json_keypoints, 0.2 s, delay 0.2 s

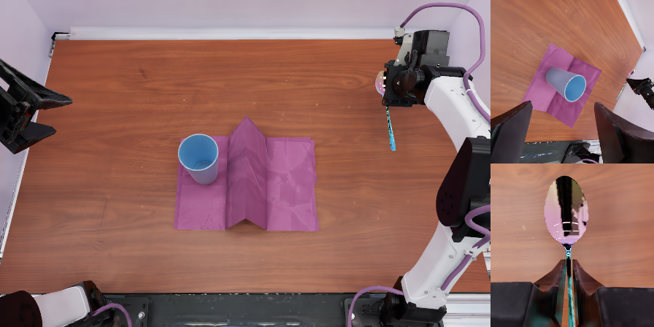R 489 -345 84, 55 -2 -84, -4 -100 -1, 6. L 317 328 312, 64 -27 -72, 45 -62 64, 64. Camera 1 2 851, 38 0 -92, 0 -100 0
{"right": {"points": [422.9, -343.3, 184.4, 489.2, -332.0, 84.2, 488.0, -358.4, 83.9]}, "left": {"points": [239.5, 360.6, 398.4, 335.5, 301.9, 339.2, 297.8, 354.2, 285.6]}}

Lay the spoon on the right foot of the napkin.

{"right": {"points": [360.5, -217.7, 203.9, 428.2, -208.8, 104.7, 427.1, -228.7, 104.1]}, "left": {"points": [239.6, 360.7, 398.4, 335.4, 301.8, 339.2, 297.8, 354.2, 285.6]}}
